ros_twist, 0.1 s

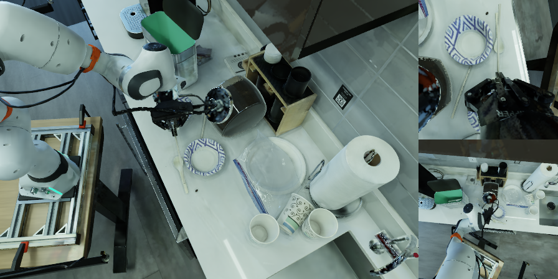R 447 107 65, 7 -30 -95, -98 -18 -1, 3. Camera 544 -410 988, 3 46 -89, 100 -6 0

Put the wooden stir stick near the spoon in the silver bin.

twist: {linear: {x: 0.000, y: 0.033, z: 0.057}, angular: {x: 0.07, y: 0.03, z: -0.40}}
gripper: {position: 0.000}
